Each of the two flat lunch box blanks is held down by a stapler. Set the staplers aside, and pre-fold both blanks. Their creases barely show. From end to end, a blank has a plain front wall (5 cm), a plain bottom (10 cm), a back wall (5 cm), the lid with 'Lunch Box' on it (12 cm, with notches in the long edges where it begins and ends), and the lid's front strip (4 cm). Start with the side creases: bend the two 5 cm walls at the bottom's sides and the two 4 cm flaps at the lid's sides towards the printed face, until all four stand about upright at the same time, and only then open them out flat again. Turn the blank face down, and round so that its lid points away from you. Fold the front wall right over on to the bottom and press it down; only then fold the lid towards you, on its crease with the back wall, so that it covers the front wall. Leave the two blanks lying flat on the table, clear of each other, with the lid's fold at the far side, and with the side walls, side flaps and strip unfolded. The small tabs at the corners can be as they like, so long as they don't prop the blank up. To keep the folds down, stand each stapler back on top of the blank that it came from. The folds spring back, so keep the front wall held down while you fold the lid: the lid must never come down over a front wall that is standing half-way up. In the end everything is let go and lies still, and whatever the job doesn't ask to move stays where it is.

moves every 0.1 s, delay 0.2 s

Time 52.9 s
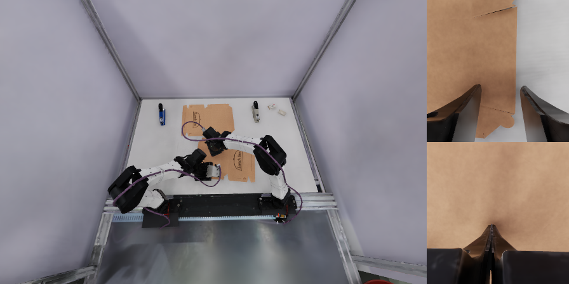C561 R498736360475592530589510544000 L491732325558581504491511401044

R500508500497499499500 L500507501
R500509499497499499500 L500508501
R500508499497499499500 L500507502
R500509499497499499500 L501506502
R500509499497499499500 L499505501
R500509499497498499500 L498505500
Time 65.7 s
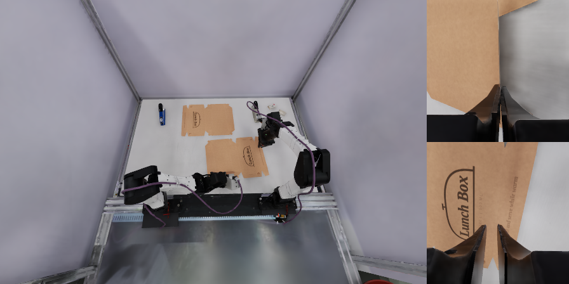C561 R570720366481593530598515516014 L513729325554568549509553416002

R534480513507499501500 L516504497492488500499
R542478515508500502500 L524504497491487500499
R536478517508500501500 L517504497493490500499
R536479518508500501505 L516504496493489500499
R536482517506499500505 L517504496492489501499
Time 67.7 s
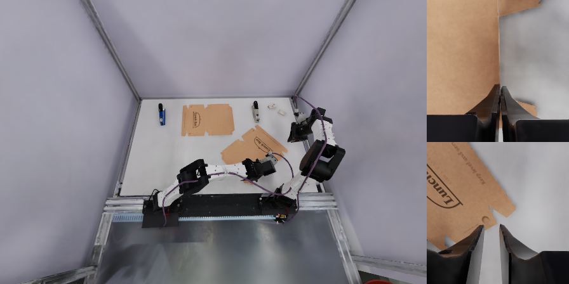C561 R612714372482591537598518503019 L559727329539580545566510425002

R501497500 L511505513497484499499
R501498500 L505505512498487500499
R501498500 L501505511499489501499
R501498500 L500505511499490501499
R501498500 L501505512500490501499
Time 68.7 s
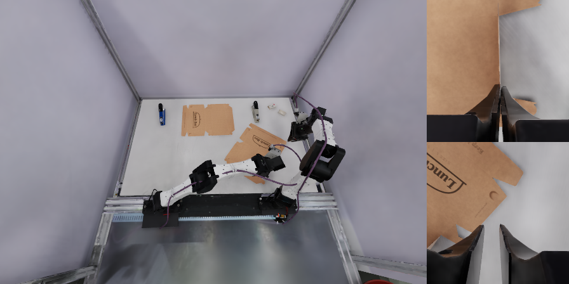C561 R612713373482591538598518504019 L570728331536582545582495443002

L494505510502495503499
L492505509503496503499
L492505509503497504499
L492505509504498504499
L492505510504498504499
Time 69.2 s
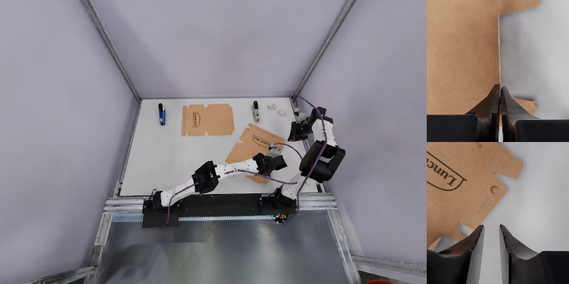C561 R612713373482591538598517504019 L572728332535582545584493447002

L492505509504498504499
L492505509503498504499
L493505508503498504499
L493504508503498504499
L494504507502499503499
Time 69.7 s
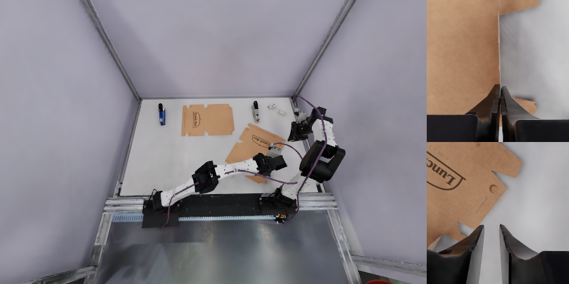C561 R612713373482591538598517504019 L571728332535582545585493448002

L495504505502500503499
L496504503
L496504502
L497504500
L498504499
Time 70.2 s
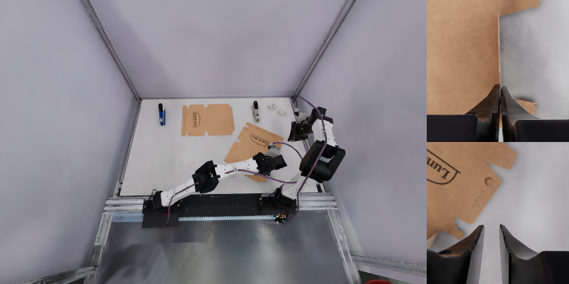C561 R612713373482591538598517504019 L570728334532582548586496449002

L498504498
L498504498
L499504498
L499504498
L499504498499501501520
L499504498499501501520
L499503497499501501518
L507492495499501496500
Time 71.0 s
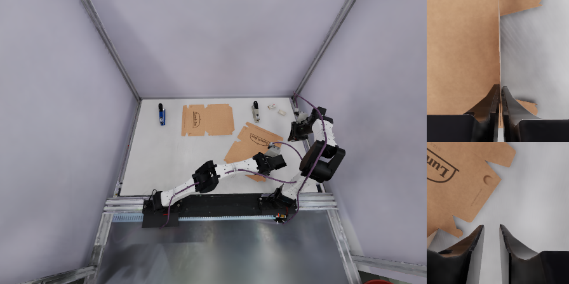C561 R612713373482591538598517504019 L569729335530582549586499449011

L514479494500501492500
L516477495500501491500
L515478496500501491500
L514468498500500491521
L513459498500500492521
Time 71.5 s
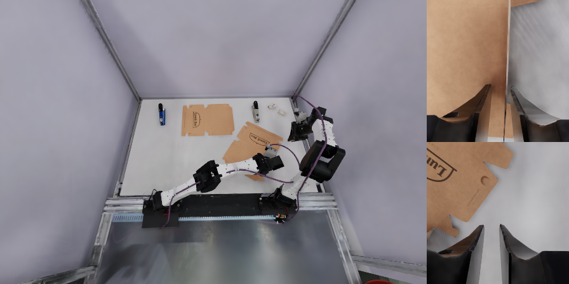C561 R612713373482591538598517504019 L565735336524584548586504449021

L509446497500500493519
L501443496500500496505
L492455494
L477469495497501505500
L466486498496501509500
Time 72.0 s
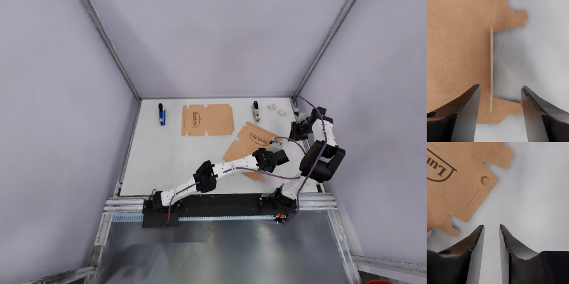C561 R612713373482591538598517504019 L572715337536579551586494449045

L463510497495501513500
L467506509497502508500
L475494527
L477492540502502496500
L486491536503502495500
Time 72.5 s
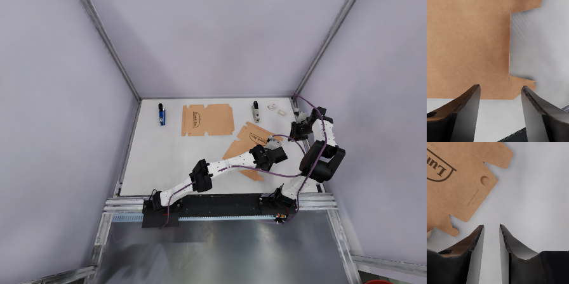C561 R612713373482591538598517504019 L563712335529583548586500448045

L488495535503504494492
L490497533503505494492
L486501534503506495493
L491497528503505495500
L489494534504505495495
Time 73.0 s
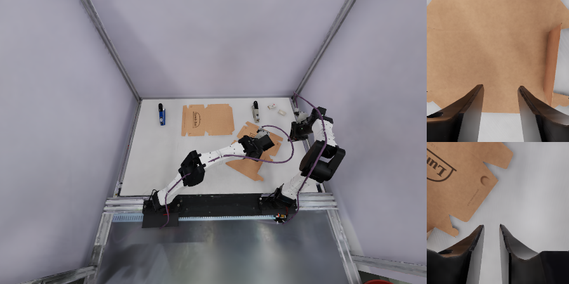C561 R612713373482591538598517504019 L553713350530582549586500448038

L488494535504505495495
L484497537503506495500
L487497530503505496500
R490501503502496501500 L486496532503505495495
R480502506504491501500 L487496532504506495495
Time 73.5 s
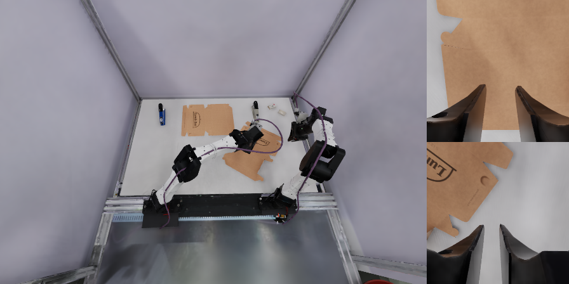C561 R612713373482591538598517504019 L545714363533580550584499446033

R470503508505487501500 L484498536504506495500
R470503507505487501500 L489496529503505496500
R467504506506486502506 L487496533503505496495
R467505505506485503506 L486497533504506496495
R463506507507483503500 L484500536504506496500
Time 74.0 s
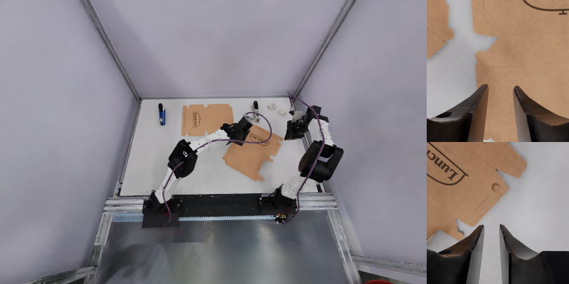C561 R607713375480590539598516512019 L538716374535578551583499445028

R468505506506485503500 L487501529503505496500
R467505506506485503500 L486502531503505497495
R467505506506484503500 L487504532503506497495
R462505506507483503500 L484507536502507497500
R466505504506485503500 L488509530502506497500
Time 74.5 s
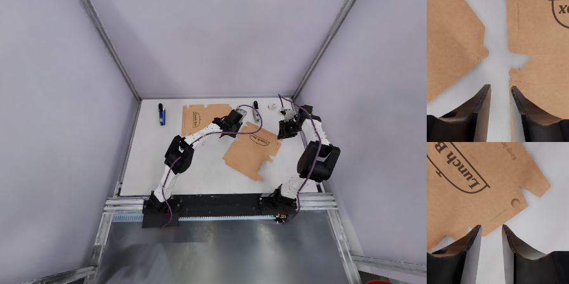C561 R597714378474588540595516528025 L530716388538575554582499443021

R466505504506485503500 L487512533502506497495
R467504505506484503500 L489515534502506498495
R462505506507482503500 L487517538501507498500
R467505504506485503500 L492516532501506498500
R467507503505485504506 L488515534501506498495
